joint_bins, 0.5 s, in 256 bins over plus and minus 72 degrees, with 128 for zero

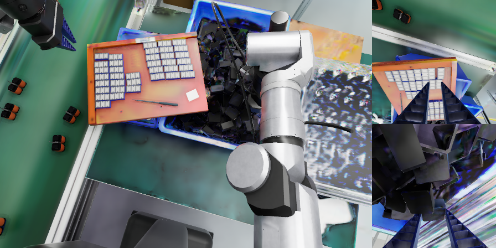R joints -94 -12 119 0 -126 89 -126, 490 -217 117, -7 -19 -98, 72 -69 8, 42. L joints -81 64 -48 -52 88 99 -27, 484 351 256, 2 -8 -100, 95 32 0, 22. Camera 213 -37 820, 24 6 -97, 26 -97 0

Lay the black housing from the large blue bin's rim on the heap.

118 122 127 119 127 135 131 0 128 128 128 128 128 128 128 54
